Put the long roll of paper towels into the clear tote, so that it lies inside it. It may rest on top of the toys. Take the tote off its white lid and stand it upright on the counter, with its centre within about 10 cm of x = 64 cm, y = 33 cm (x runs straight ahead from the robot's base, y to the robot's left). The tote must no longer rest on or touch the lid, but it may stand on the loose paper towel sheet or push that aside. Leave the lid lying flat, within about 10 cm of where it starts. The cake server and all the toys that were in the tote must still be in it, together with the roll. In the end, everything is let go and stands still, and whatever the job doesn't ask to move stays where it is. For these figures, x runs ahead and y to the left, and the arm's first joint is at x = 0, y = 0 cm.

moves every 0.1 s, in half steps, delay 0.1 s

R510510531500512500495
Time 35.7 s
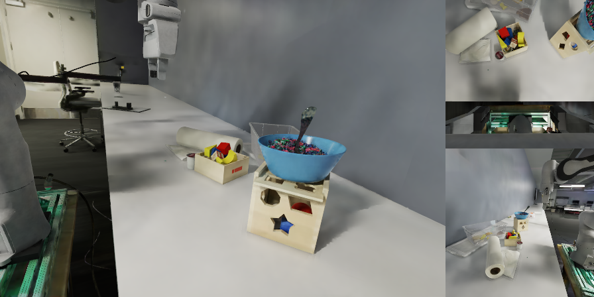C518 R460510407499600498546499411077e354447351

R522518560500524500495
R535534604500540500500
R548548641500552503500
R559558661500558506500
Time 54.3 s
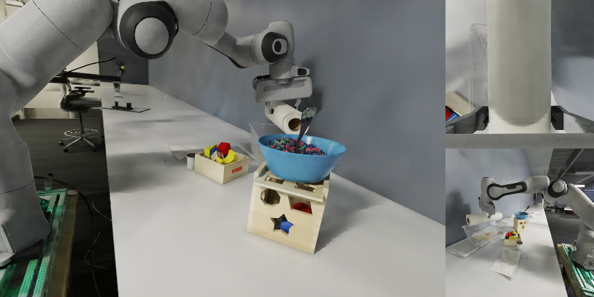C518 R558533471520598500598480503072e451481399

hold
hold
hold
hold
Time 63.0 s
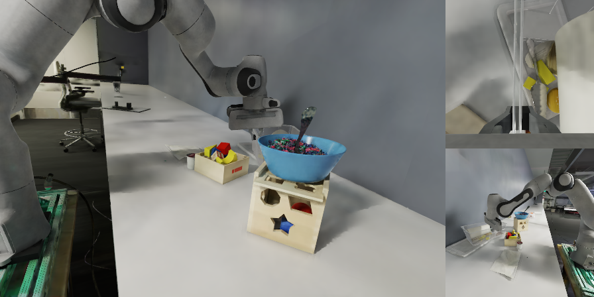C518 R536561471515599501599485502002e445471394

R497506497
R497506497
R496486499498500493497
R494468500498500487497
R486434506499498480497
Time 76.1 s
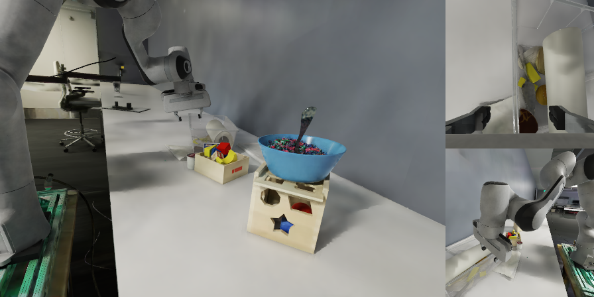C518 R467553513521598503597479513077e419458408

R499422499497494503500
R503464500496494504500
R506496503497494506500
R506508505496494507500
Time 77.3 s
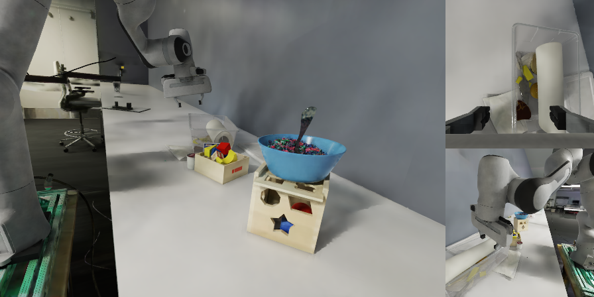C518 R467540513519598503597480515077e416454404

hold
hold
hold
hold
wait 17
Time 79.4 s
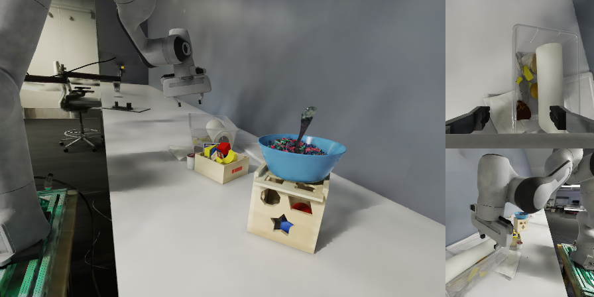C518 R467540513520598503597480516077e416454404

hold
hold
hold
hold
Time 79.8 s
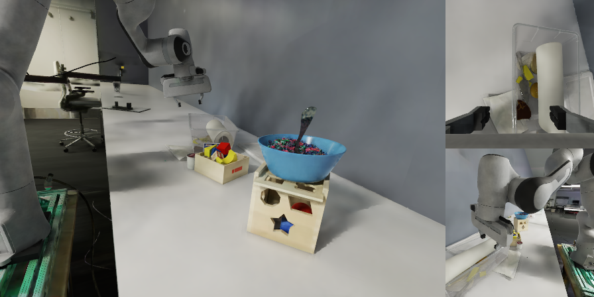C518 R467540513520598502597480516077e416454404

done
